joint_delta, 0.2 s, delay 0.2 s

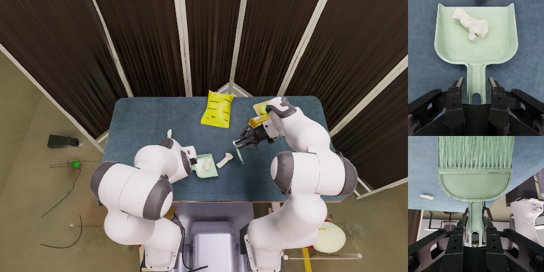R joints 4 8 -13 -133 53 100 -10, 426 -124 199, -23 82 -53, -96 -28 -1, 20. L joints -20 -3 0 -165 -45 164 52, 339 137 66, 5 -22 -97, -96 -28 2, 35. Camera -91 31 1247, 47 2 -88, 3 -100 -1

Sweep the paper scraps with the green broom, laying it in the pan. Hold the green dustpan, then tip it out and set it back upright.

R500494498505480494513480 L502475501491524495468465
